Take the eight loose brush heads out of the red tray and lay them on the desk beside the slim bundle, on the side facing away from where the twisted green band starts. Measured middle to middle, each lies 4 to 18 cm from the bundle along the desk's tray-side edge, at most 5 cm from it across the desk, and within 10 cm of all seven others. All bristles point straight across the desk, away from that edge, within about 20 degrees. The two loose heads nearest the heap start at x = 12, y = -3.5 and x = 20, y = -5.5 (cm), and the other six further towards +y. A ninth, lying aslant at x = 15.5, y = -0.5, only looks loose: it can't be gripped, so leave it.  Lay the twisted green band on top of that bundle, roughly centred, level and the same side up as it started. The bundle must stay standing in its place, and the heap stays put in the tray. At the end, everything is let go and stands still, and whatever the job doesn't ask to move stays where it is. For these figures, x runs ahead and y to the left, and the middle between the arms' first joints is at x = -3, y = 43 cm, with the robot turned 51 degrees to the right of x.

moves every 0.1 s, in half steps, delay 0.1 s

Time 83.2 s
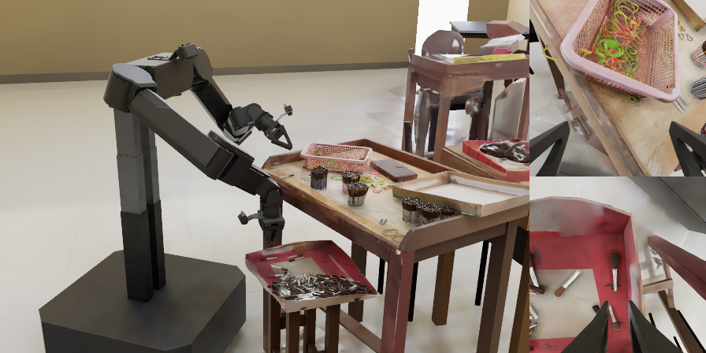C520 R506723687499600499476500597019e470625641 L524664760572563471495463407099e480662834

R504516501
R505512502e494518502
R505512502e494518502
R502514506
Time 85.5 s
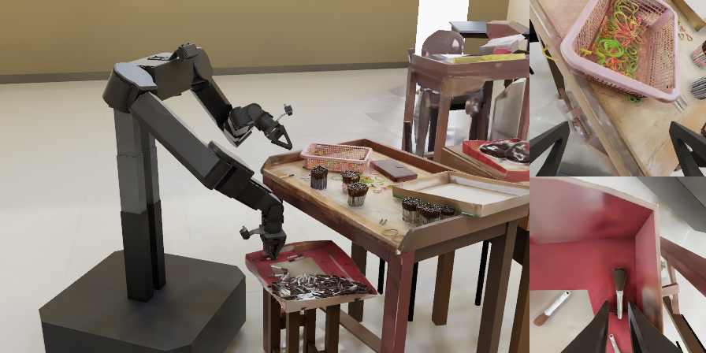C520 R507735686500600500476500597019e469633645 L524664760572563471495463407099e480662834

R499506496498498501495
R497504499501498502495
R497504497501500502492
R497504497498500501493
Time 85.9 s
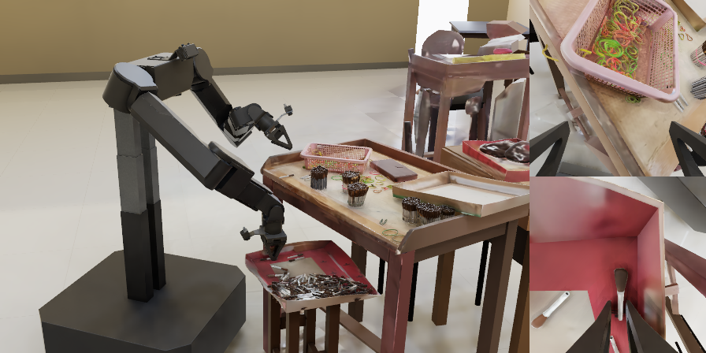C520 R508735686499600500475500597013e469634646 L524664760572563471495463407099e480662834

R497504497498500501494
R493504498499500503495
R495504498
R495504498
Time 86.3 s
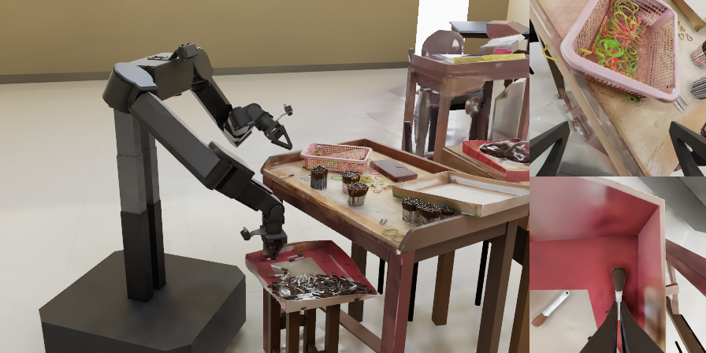C520 R508735686500600500475500597002e469634646 L524664760572563471495463407099e480662834

R497504497e494506496
R495504498
R495486498500502500505
R495468498
R496440506502514499500
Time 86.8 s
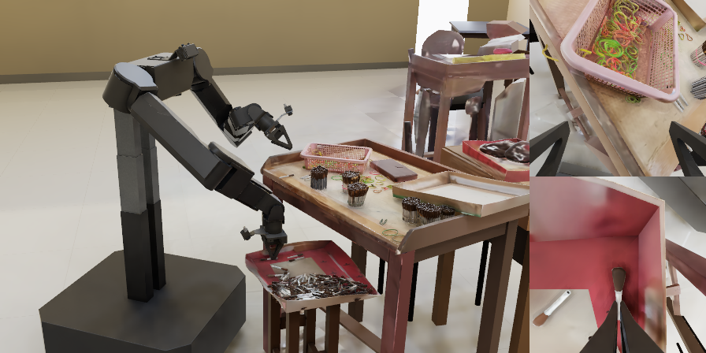C520 R507735686499600499475501597002e469634645 L524664760572563471495463407099e480662834

R504418501501530497500
R518432502504520494500
R517462505505504496500
R508484499
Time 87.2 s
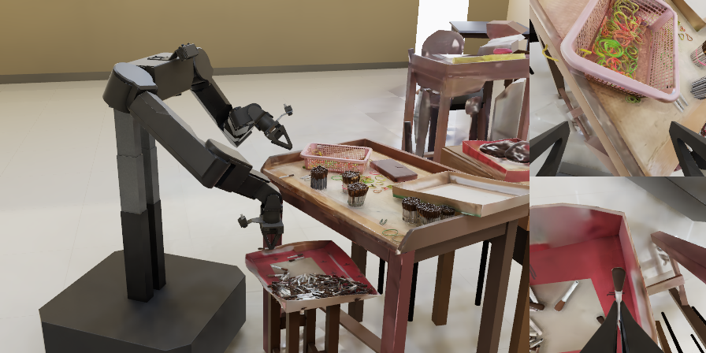C520 R506726687499600499488501599002e468631642 L524664760572563471495463407099e480662834

R507488495
R507488495
R507488495
R507488495
R507490495
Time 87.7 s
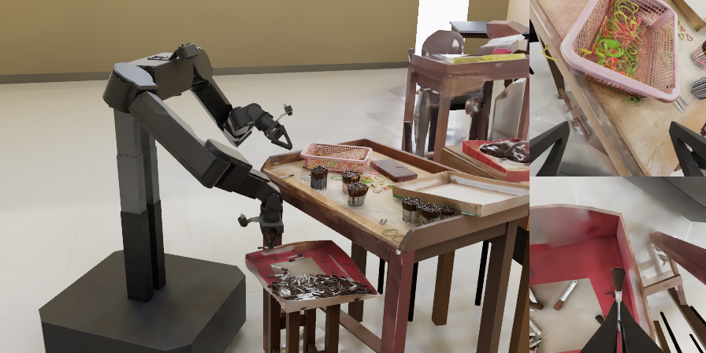C520 R506725687498600499489500599002e468631642 L524664760572563471495463407099e480662834

R507492495
R504496499
hold
hold
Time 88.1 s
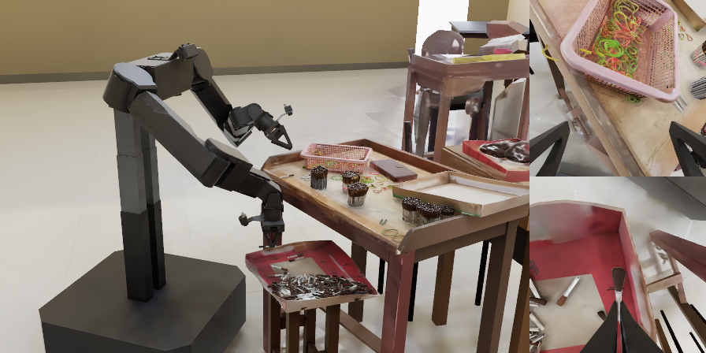C520 R507724686499600499489500599002e468630641 L524664760572563471495463407099e480662834

hold
R499484503499516498500
R498468505499532498500
R494462517504536501500
R492464524504536501500
R492466524504536501500
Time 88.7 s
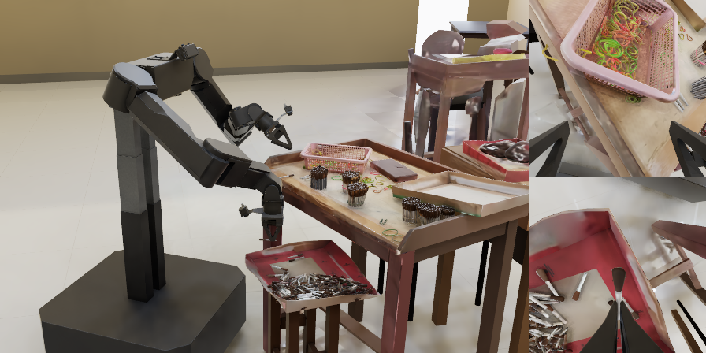C520 R508717686500600498512502599002e467630640 L524664760572563471495463407099e480662834

R485472529504536501500
R484474531504536501500
R486472537505536502500
R488470538505536502500
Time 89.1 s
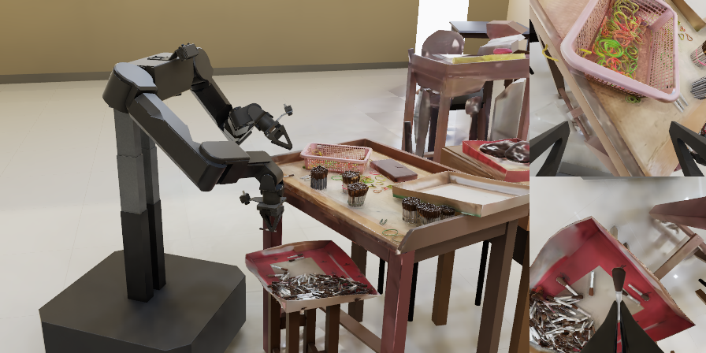C520 R507710686500600497541502591002e465633639 L524664760572563471495463407099e480662834

R491470546506534500500
R489472546506534500500
R489472545507534502500
R511454519497540497500e525452497
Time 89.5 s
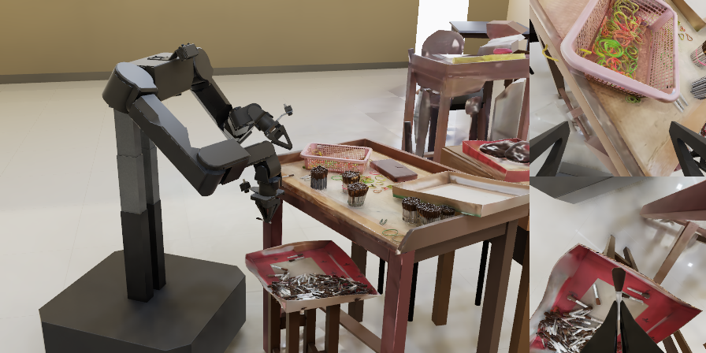C520 R502705693497600502562500579002e464636640 L524664760572563471495463407099e480662834

R524438508496550495500e521450492
R518446508495554498500e523434492
R509456501494554500500
R508466482487546500500
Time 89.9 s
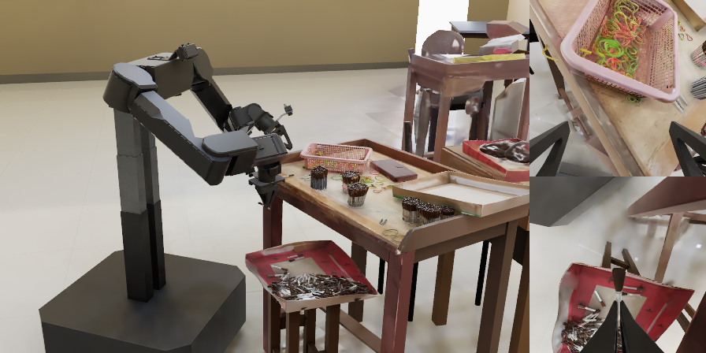C520 R504695700500600505582497557002e468627639 L524664760572563471495463407099e480662834

R492472490492540503500
R488474507494534502500
R487470516499532503500
R490468512498534501500
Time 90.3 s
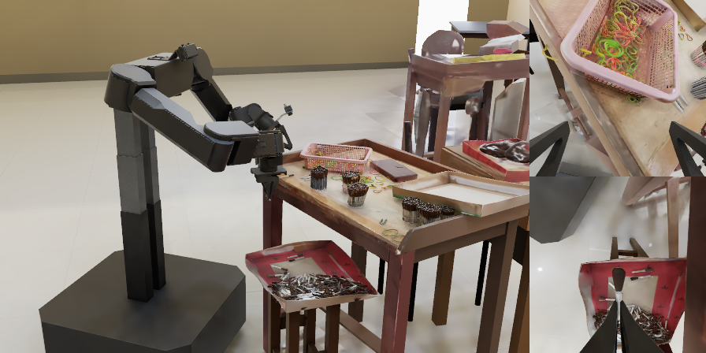C520 R504687699500600502596500527002e469616637 L524664760572563471495463407099e480662834

R491470510498536501500e505456496
R490468514498534501500e511448500
R493464511496532499500
R492468518499534503500
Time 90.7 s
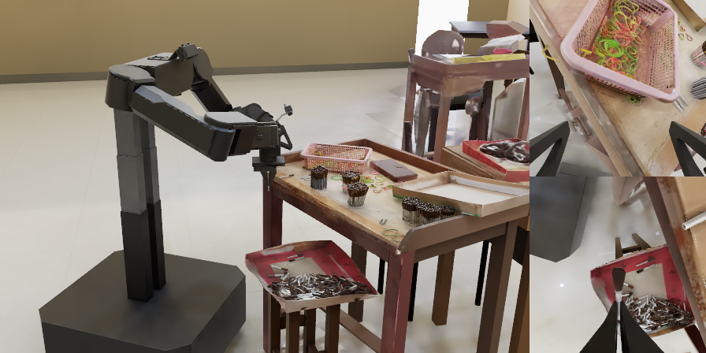C520 R505680702501600501600499498002e470609636 L524664760572563471495463407099e480662834

R489472521501534502500e509466507
R498470524500534500500e516454513
R501466519496532499500
R502474529498534501500
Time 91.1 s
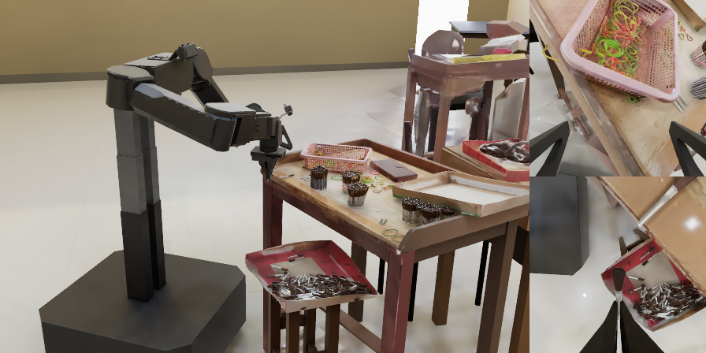C520 R505673704501600501595499469002e471602636 L524664760572563471495463407099e480662834

R501476542501530504500e524470532
R511480547503530501500e530462542
R525480533497532497500
R522498532499534503500
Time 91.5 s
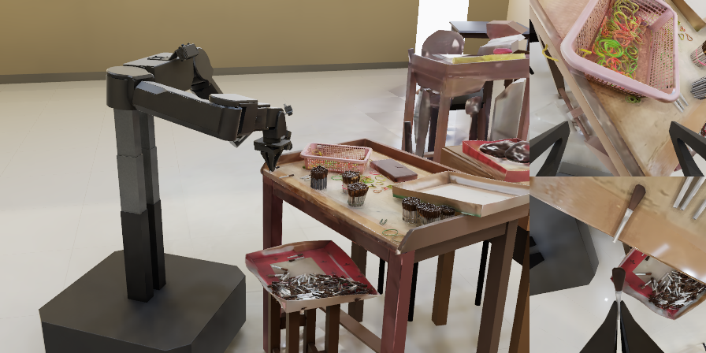C520 R508667709502600501583499444002e474597641 L524664760572563471495463407099e480662834

R525508533499534504500e530486547
R530514536501536504500e533486554
R535514526496536499500
R534520524498536501500
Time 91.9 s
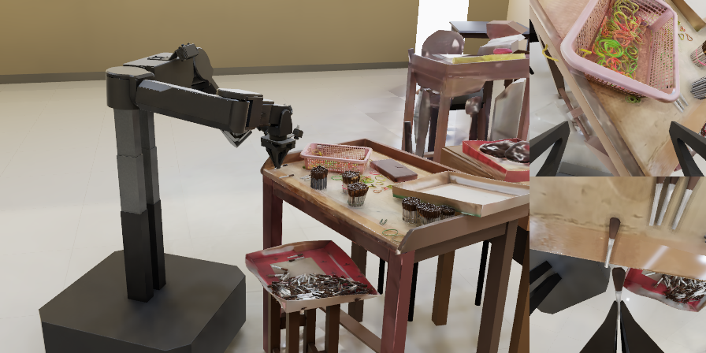C520 R513667714501600501565501424002e479595648 L524664760572563471495463407099e480662834

R527530526499528503500
R513528525501516504500e519502540
R505530519501506504500e515496531
R508526504
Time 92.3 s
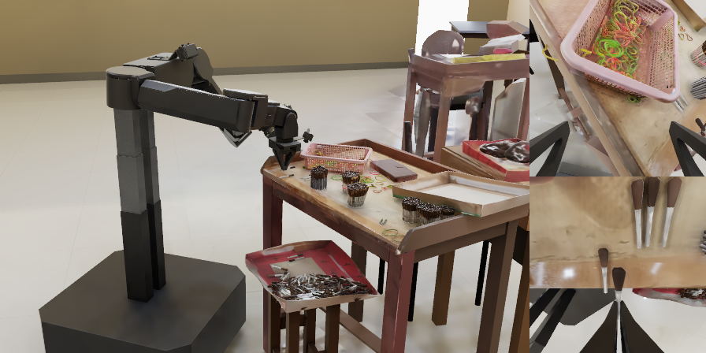C520 R517671718500600503550502414002e482596654 L524664760572563471495463407099e480662834

R510524505
R503524509
R501524508
R496530508e509504518
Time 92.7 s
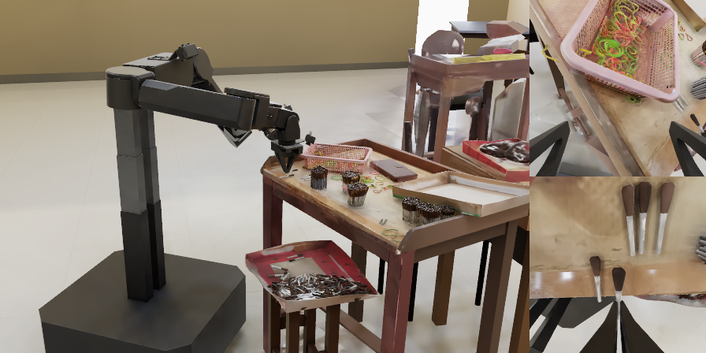C520 R519672717501600501549500413002e483595655 L524664760572563471495463407099e480662834

R495532508e509504520
R494526506
R499514509
R498512507
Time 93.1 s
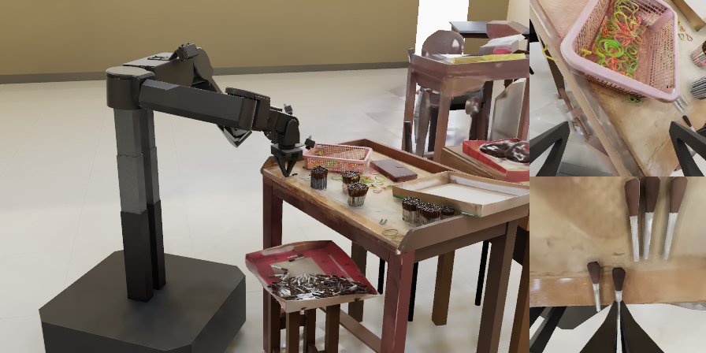C520 R519676717501600501549500413002e483596657 L524664760572563471495463407099e480662834

R496510508498498501514
R496510508498498501509
R495512508499498503506
R495510508
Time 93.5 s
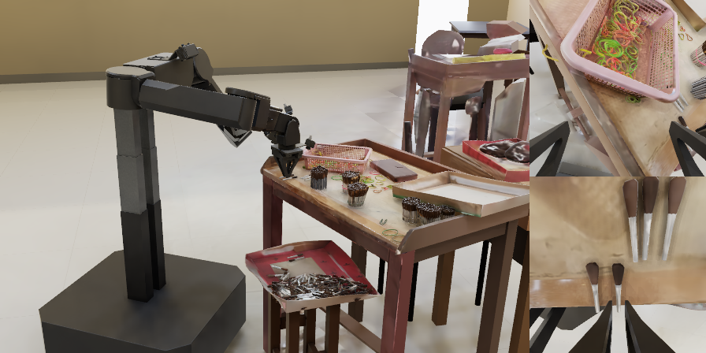C520 R519676717501600501549500413012e483596657 L524664760572563471495463407099e480662834

R498508507
R499506503
R498506501
R498504501
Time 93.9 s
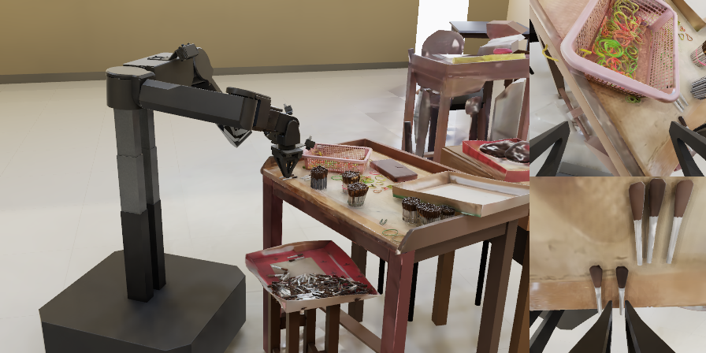C520 R519676718501600500550500413012e484596658 L524664760572563471495463407099e480662834

R498504501
hold
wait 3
R496478495
R492458490
